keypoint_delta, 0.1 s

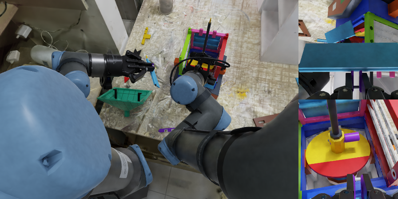R 127 720 423, 32 73 61, 89 0 -46, 13. L -74 604 394, 85 48 20, -25 5 97, 13. Camera 885, -12 91 40, 99 13 0

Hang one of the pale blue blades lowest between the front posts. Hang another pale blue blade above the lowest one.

R501501503512500495490501507 L505503498506494489499495513
